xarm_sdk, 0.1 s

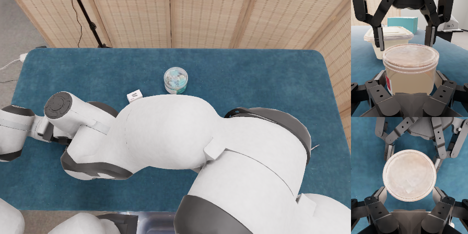R 336 285 69, 2 1 -100, 99 10 2, 76. L 336 326 25, -15 -96 -23, -99 15 0, 78. Camera 143 3 845, 36 2 -93, 6 -100 0
right.set_servo_cartesian([336.5, 284.6, 69.3, 178.7, -0.4, 96.0])
right.set_gripper_position(762)
left.set_servo_cartesian([336.2, 325.8, 24.5, 179.5, -76.6, -98.4])
left.set_gripper_position(781)

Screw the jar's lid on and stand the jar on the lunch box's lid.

right.set_servo_cartesian([335.6, 283.6, 65.1, 178.8, -0.6, 95.9])
right.set_gripper_position(368)
left.set_servo_cartesian([336.1, 326.7, 19.7, 179.0, -76.0, -97.8])
left.set_gripper_position(383)
